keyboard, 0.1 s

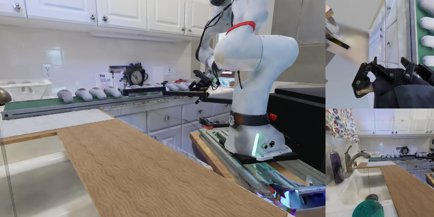R 188 226 1241, -59 80 9, -52 -47 71, 88. Camera 237, 0 22 97, 100 0 0

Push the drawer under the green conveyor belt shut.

esc
